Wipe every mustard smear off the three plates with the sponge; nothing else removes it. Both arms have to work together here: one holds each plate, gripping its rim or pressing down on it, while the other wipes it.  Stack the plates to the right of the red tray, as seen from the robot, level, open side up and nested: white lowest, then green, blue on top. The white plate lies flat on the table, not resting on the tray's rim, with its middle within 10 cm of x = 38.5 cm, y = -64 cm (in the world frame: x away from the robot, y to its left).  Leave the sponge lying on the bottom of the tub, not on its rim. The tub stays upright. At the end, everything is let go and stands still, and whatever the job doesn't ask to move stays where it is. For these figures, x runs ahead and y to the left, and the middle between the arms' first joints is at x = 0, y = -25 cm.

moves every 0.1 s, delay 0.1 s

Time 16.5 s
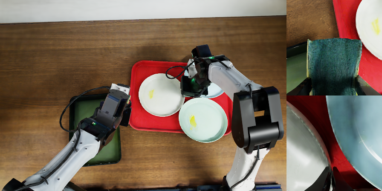C569 R538719334472596500596528497004 L481696320513577562597503476039

L546499511502518499490
L546499510502518499490
L543498509502517499490
L533497507502514499490
L528496506502512499490
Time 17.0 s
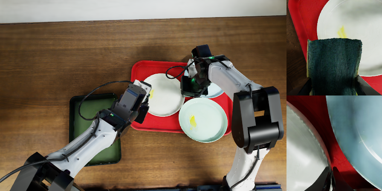C569 R538719334472596500596528497004 L497699323526578558590503456039

L526495506502510499490
L526495506502510499490
L523495505503509499490
L519495504503507498490
L517495503502506498490
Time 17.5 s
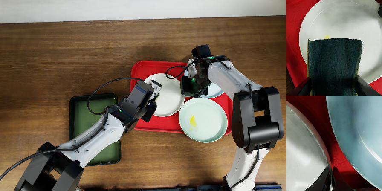C569 R538719334472596500596528497004 L504700324531577555585503447039

L517495504502506499490
L517495505502506499490
L517495504502506499490
L514495503501505498490
L511494502501504498490
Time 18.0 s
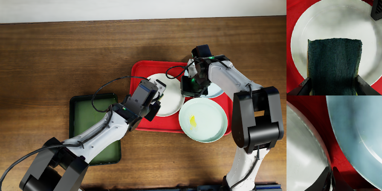C569 R538719334472596500596528497004 L508700325534577553582504443039

L509494502502503498490
L508494502502502499490
L507495502502502499490
L507495502
L505496502
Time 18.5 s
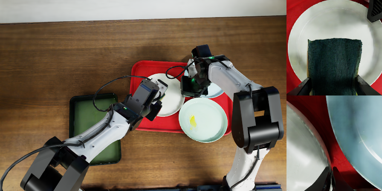C569 R538719334472596500596528497004 L509700325535577553581503441039

L504497501
L503498500
hold
hold
hold
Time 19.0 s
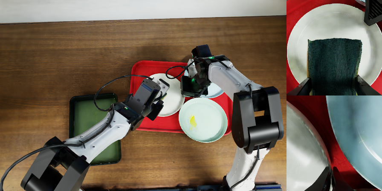C569 R538719334472596500596528497004 L510699325536576554580504441039

hold
L506508511
L511517522499500499490
L512521525
L508527522
L507529523
L503524519
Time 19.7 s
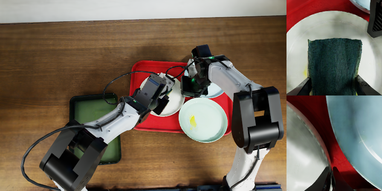C569 R538719334472596500596528497004 L517706333538576553579502439039

L497530511
L494534507
L485526501
L474520492496498502490
L472512493496498502490
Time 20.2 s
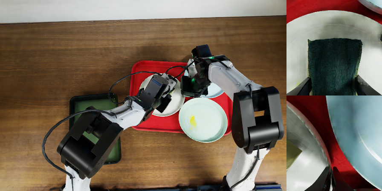C569 R538719334472596500596528497004 L519716337540574554579502439039

L475506497497498502490
L474505501498498502490
L473505504498498503490
L477505511498497503490
L482505518498497503490
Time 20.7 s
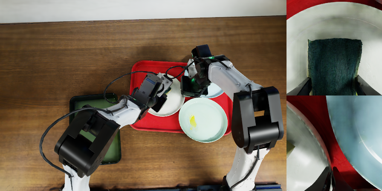C569 R538719334472596500596528498004 L516717338542574552578500437039

L493505519498497503490
L504506517499497503490
L509506506499498502490
L509506498498497502490
L504506484498497502490
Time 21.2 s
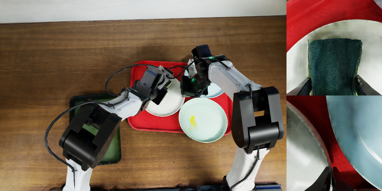C569 R538719334472596500596528498004 L517716345540575553579501438039

L498506478498497502490
L485507473497496502490
L475506467496496502490
L472507473496496502490
L472506483497496502490
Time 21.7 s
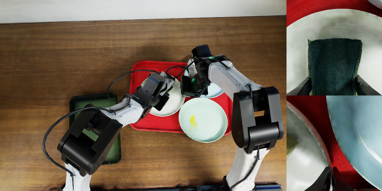C569 R538719334472596500596528498004 L518716338540574553578503438039

L476506494497497502490
L478505500497497501490
L479504508497497501490
L480504514498497502490
L490504519498497502490
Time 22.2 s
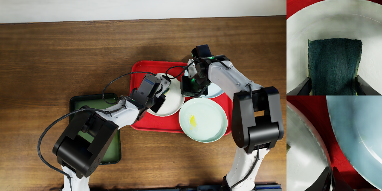C569 R538719334472596500596528498004 L514717338541575553579501438039

L501506522498498502490
L510506513
L512505506
L505488499498498502490
L502470497498498502490
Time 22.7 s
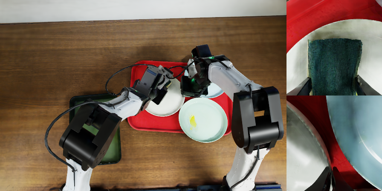C569 R538719334472596500596528498004 L517716345540575552579502438039

L491452488500497501490
L485434481503496498490
L481439473505496497490
L476461464503496498490
L471488457499496501490
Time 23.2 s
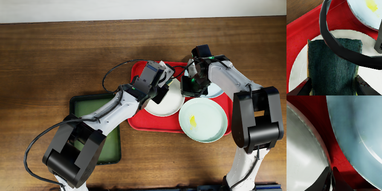C569 R538719334472596500596528498004 L515699338541575553578502438039

L474501463497496502490
L475497465498496502490
L474492463499496501490
L472490460499497501490
L477491467499497500490
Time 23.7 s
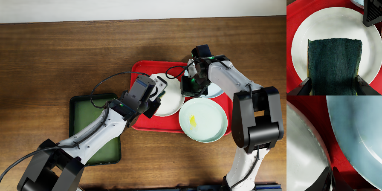C569 R538719334472596500596528498004 L508695324540576552578502437039

L479495471499496501490
L480499473499496501490
L480501474498496501490
L482500478499496501490
L484501481498496501490
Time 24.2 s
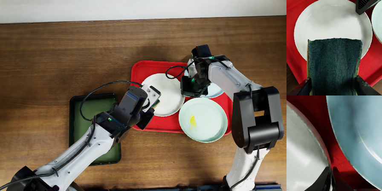C569 R538719334472596500596528498004 L503691315541575552578502437039

L485503483498496502490
L485504484498496502490
L486505485498496502490
L486505485499496501490
L486505486499496501490
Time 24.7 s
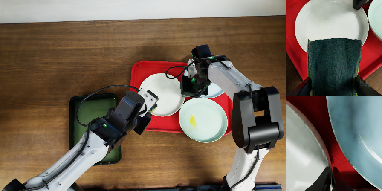C569 R538719334472596500596528498004 L500690311540575552578502438039

L487506487498497502490
L488506490498497502490
L489507492498497502490
L490506493498497501490
L490507493498497501490
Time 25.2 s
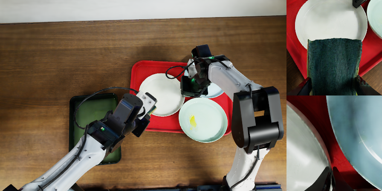C569 R538719334472596500596528498004 L499689309540575553578502438039

L490507493498497501490
L492505495499497501490
L494503498499497501490
L496502500
L498501500
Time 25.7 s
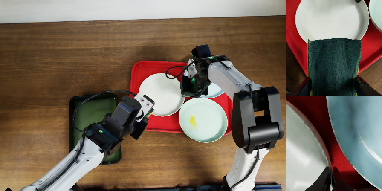C569 R538719334472596500596528498004 L497691307539576552579502439039

hold
hold
hold
hold
R498486506
R495472512
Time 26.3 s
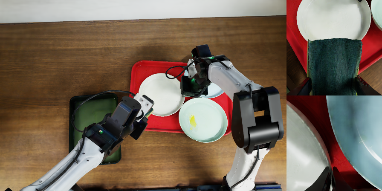C569 R538718334472596500596528497004 L497691308538576552580502440039

R492450516
R485434516504499504497
R488427514505500507497
R493426511506501509497
R508445507507503509497
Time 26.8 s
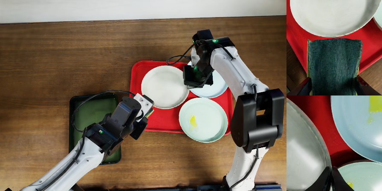C569 R541702337481598495598519495003 L497691308538576552580502440039

R520463505508505510497
R531476501506507509497
R521482497504503509497
R519485495504502509497
R521486494505502509497
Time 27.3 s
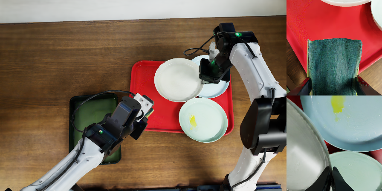C569 R553696338481598499597519484003 L497691308538576552580502440039

R527486494506503509497
R519483498508501509497
R518483499508501509497
R520485499508501509497
R526486498508502509497
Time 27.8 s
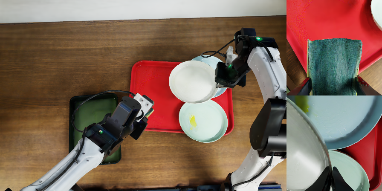C569 R567698335481598499595519476003 L497691308538576552580502440039

R518485500508501508497
R517485500508501508497
R520485501509502508497
R527487500509503508497
R519486501509502508497
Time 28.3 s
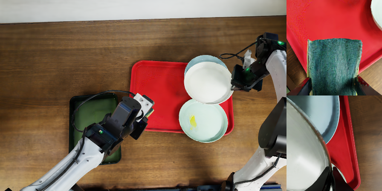C569 R582699333480598501593519468003 L497691308538576552580502440039

R518487502509501508497
R520489502508501508497
R527491502508502508497
R519491505508502508497
R520492508509501507497
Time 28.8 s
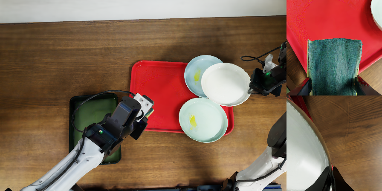C569 R596700329481598504590519460003 L497691308538576552580502440039

R523493509509502507497
R530493508509503507497
R522492508509502507497
R522492509509502507497
R524492510509502507497
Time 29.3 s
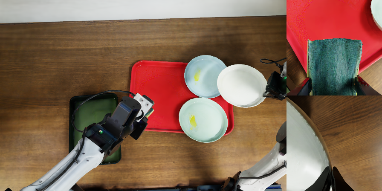C569 R610702327481598506586520453003 L497691308538576552580502440039

R530493510509503507497
R522492508509502507497
R521495509509502506497
R523497510510502506497
R530501509510504506497
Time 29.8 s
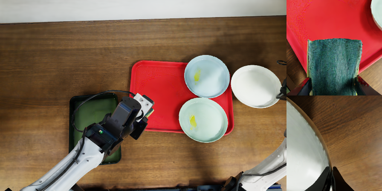C569 R624704326482598508582520447003 L497691308538576552580502440039

R520499508509503506497
R508506511509500506497
R498510514510498505497
R495515515510497505497
R491516511508497507497
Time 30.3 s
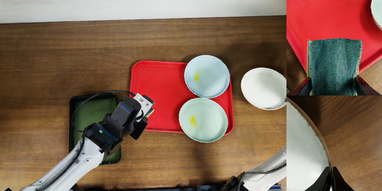C569 R633709325483598510579520442003 L497691308538576552580502440039

R489513509507497508497
R489510510508497507497
R489507510508497507497
R489506510508497507497
R489506510508497507497
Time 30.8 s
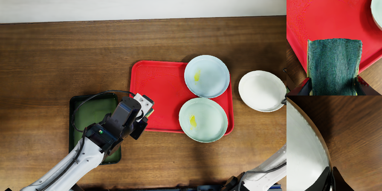C569 R633716325483598510580520443003 L497691308538576552580502440039

R489508509507497507497
R489509507506498507497
R490510507505498507497
R490509506505498507497
R491507505505498506497
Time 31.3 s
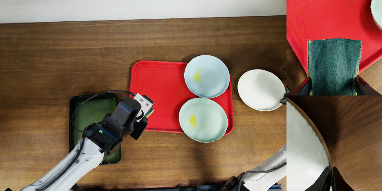C569 R633717327481597513580523444003 L497691308538576552580502440039

R491506505504498505497
R492505504504498505497
R492505504503498505497
R492505504503498505497
R493504503503498504497
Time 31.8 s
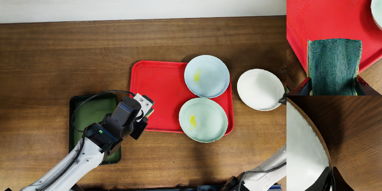C569 R632718327479597515579525444003 L497691308538576552580502440039

R494503502503498503497
R496501501502498502497
R498499501
hold
hold
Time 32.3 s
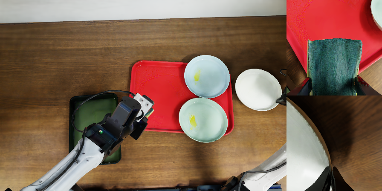C569 R631720328476596516579529446003 L497691307538576552580502440039

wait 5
R501498501
R501498501
R501498501500501499517
R501499501500501499517
R501499501500501500512
hold
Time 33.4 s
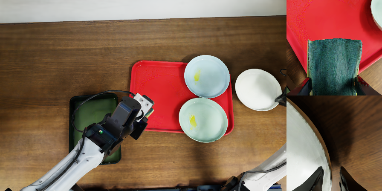C569 R631720328477596516580528447019 L497691307538576552580502440039

R500498501
R501498502
R505481507
R509463512
R510444511
R508435506503500498500
R490452496502498498500
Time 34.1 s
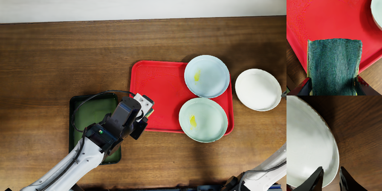C569 R632708329475596514579529446019 L497691307538576552580502440039

R478467492502495498500
R466476484500492499500
R473479489500493498500
R470482488500492498500
R466485484500491498500
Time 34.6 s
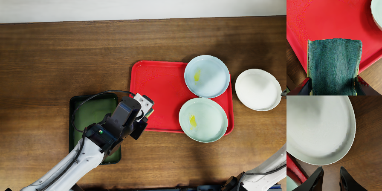C569 R624699325473596511581529449019 L497691307538576552580502440039

R460486480499490499500
R470486486501492498500
R471486487501492498500
R467489485501492498500
R460489482500490498500
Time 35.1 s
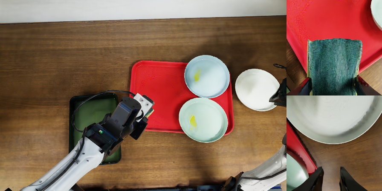C569 R611697318471595504585528456019 L497691307538576552580502440039

R470488487501492498500
R471488487501493498500
R468491483500493499500
R461491480499491499500
R470491486501493499500
